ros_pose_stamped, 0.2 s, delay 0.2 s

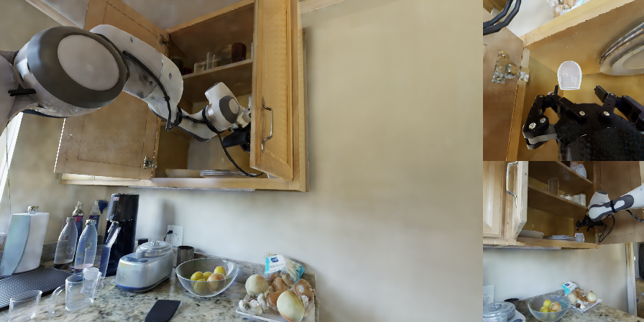R 779 -146 620, 77 -29 -56, 35 94 1, 88. Camera 8 -420 446, 88 44 17, 44 -90 4
pose: {position: {x: 0.7786, y: -0.1464, z: 0.6196}, orientation: {x: 0.159, y: 0.870, z: -0.081, w: 0.460}}
gripper: {position: 0.0878}

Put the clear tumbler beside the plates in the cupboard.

pose: {position: {x: 0.7009, y: -0.1210, z: 0.6144}, orientation: {x: 0.165, y: 0.873, z: -0.087, w: 0.451}}
